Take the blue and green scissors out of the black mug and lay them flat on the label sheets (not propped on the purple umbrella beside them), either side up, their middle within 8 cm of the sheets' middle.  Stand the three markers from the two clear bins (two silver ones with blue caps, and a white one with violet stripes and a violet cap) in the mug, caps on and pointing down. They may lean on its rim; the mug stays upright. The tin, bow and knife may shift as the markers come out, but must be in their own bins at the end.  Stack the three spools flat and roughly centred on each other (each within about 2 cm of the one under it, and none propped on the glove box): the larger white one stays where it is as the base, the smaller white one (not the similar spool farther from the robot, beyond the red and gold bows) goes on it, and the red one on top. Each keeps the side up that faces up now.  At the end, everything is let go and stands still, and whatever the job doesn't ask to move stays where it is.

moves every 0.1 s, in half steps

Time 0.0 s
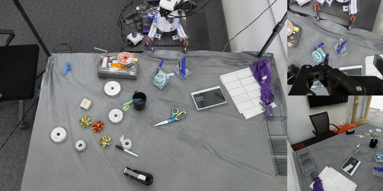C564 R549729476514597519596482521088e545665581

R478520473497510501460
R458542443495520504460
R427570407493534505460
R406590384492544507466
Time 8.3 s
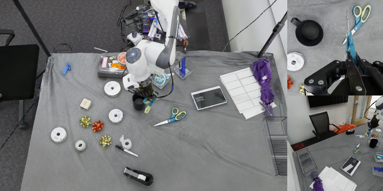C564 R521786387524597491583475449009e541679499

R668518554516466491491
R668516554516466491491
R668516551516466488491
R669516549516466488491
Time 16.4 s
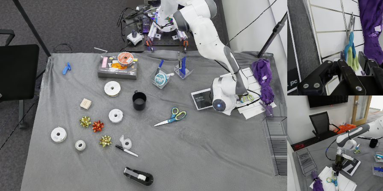C564 R659831419563560549569428499034e570722475

R415476511
R403444528502500508500
R391418542503502515500
R362418562506506526500
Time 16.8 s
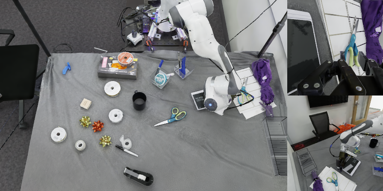C564 R648827418563561548570429498034e565715476

R336426578507512533500
R315438591511518540500
R307448598510520544500
R304456599509522546500
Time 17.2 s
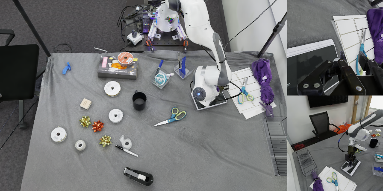C564 R624819425557568546579440489034e559697483

R307460601509522548500
R310460600507522547500
R314460598507524547500
R315458596505524546500
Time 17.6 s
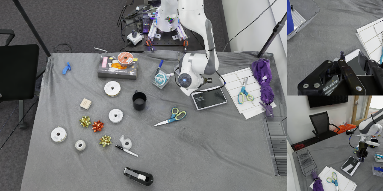C564 R598814434548577543588458478034e555683495

R316458594503526545500
R318458593502526542500
R321458593501528541500
R325458590499528540500
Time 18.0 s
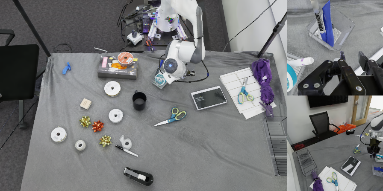C564 R571810443538584538590475465034e550673507

R327460589499528540500
R342462583500526538500
R356464579500524534500
R382470568500520530500
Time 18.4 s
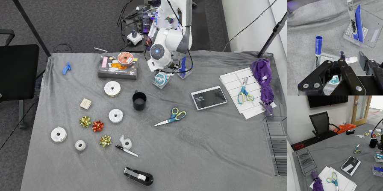C564 R548805452528590534588490454034e547666518

R400474560499518527500
R423480550499514522500
R441486543499510518500
R463490535500506513500
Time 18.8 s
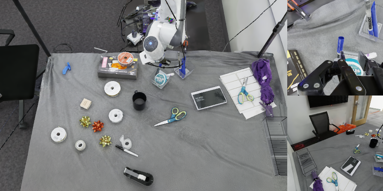C564 R536802457523592532585497448034e545664524

R477494526500502509500
R486496522501502507500
R490498519501500507500
R490498519501500507500
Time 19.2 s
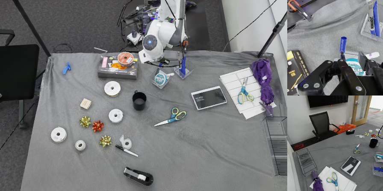C564 R535802457522592532585498447034e545664525

R490498519501500507500
R493498517
R496498512
R496498507
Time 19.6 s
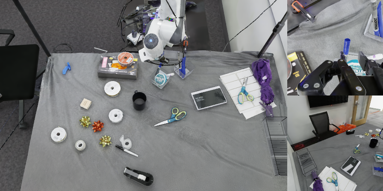C564 R534802459520592532585500447034e545663527

R499498502
hold
hold
hold
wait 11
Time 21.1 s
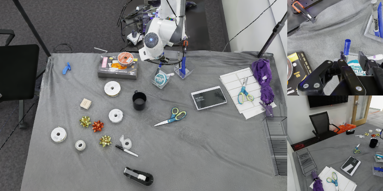C564 R534802460520593532585500447034e545663528

hold
hold
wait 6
R506524510
R513548518500498500500
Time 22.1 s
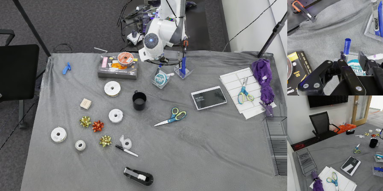C564 R534803460519593532585501447034e545663526

R516568525
R521578532499496497500
R522574530
R522564527
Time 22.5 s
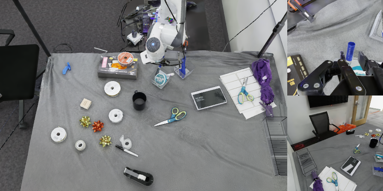C564 R536813463518593533586502448034e545665521

R516542517
R512522511
R510508507
R509500505
